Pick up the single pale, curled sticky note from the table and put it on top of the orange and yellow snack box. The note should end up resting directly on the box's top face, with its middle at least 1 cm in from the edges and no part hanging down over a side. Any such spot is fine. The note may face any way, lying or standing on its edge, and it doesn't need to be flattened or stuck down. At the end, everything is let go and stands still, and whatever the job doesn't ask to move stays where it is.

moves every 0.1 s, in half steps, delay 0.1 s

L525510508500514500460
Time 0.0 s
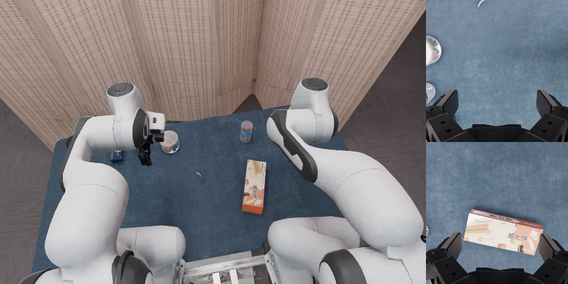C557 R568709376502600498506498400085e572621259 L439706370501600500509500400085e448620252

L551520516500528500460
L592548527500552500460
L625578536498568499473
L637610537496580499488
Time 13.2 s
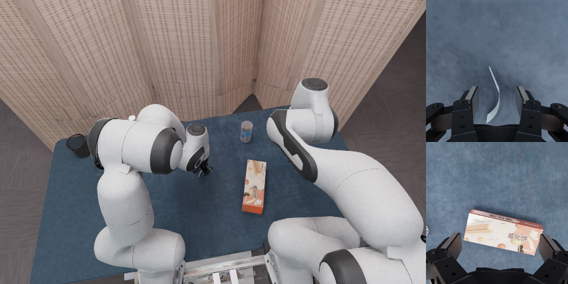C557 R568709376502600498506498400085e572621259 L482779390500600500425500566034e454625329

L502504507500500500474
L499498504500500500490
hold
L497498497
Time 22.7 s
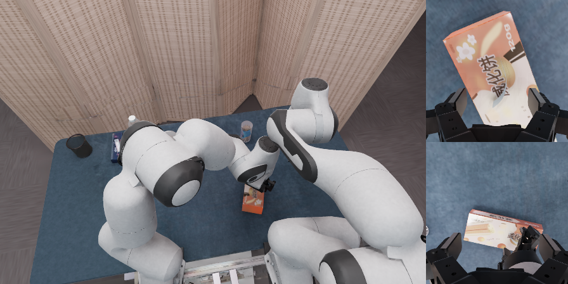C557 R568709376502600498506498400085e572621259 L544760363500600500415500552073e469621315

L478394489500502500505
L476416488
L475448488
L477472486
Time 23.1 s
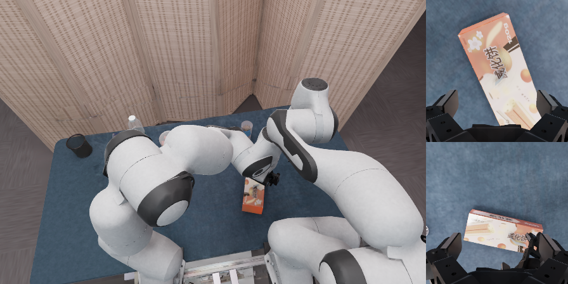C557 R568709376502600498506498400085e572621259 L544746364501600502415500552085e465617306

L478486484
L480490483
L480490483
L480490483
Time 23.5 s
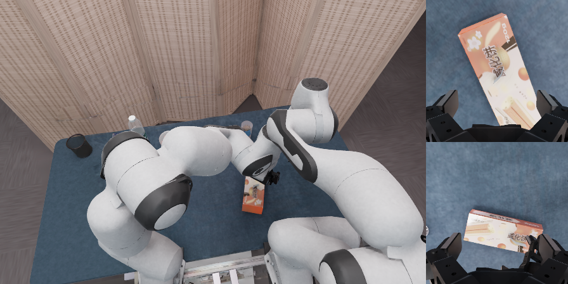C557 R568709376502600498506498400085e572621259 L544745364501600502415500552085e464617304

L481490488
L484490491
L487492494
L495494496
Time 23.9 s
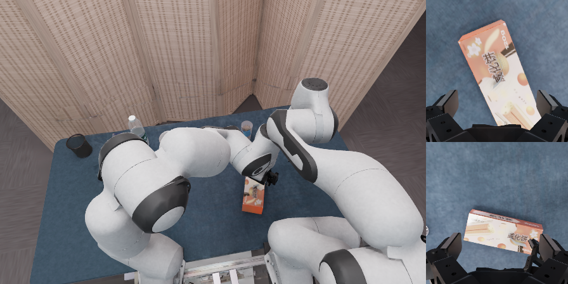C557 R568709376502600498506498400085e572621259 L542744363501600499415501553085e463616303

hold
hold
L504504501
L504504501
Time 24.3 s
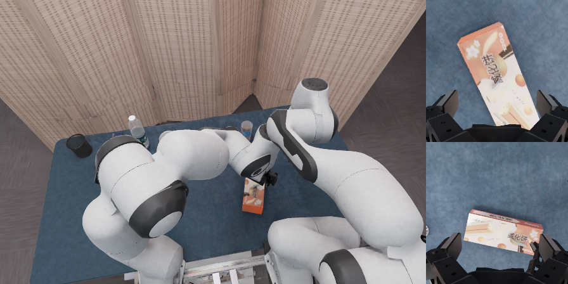C557 R568709376502600498506498400085e572621259 L541743362500600500415500553085e463616301

L504504501
L504504501
L504504501
L504504501
L504504501
L504504501
L504504501
L504504501
L504504501
L504502501
L504500501
L505498504
L505498504
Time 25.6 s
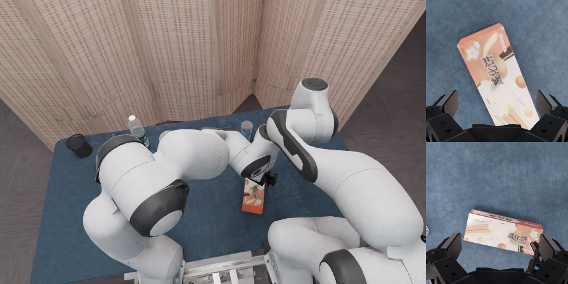C557 R568709376502600498506498400085e572621259 L541744362500600500415500553085e463616301

L505498504
hold
hold
hold
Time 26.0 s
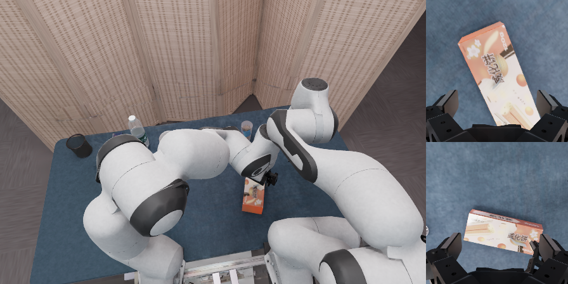C557 R568709376502600498506498400085e572621259 L541744362500600500415501553085e463616302

hold
hold
hold
hold
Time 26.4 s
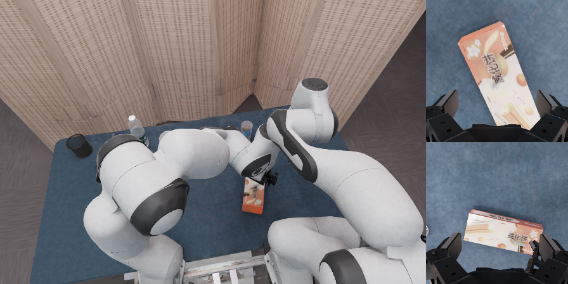C557 R568709376502600498506498400085e572621259 L541744362501600500415501553085e463616302

hold
hold
hold
hold
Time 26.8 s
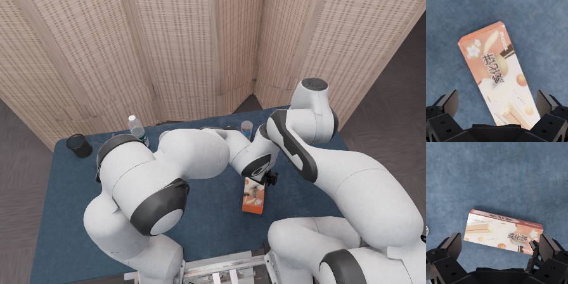C557 R568709376502600498506498400085e572621259 L541744362501600500415501553085e463616302

hold
hold
hold
hold
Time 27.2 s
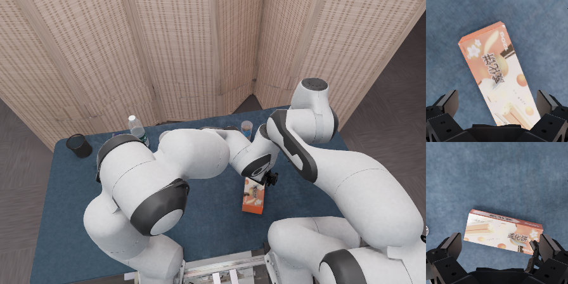C557 R568709376502600498506498400085e572621259 L541744362500600500415501553085e463616302

done
